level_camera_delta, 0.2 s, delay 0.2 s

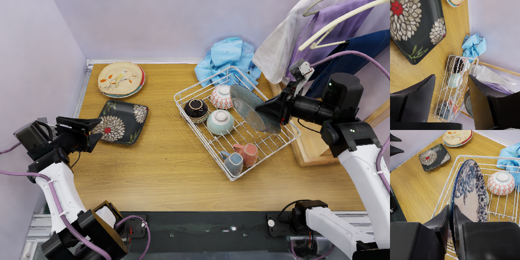R 187 546 388, -81 23 54, 59 22 78, 7. L -321 664 386, 16 47 87, 18 -88 44, 54. Camera 853, 0 87 49, 100 0 0

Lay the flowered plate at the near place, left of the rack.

R457472483521497493493 L501441517520521527509
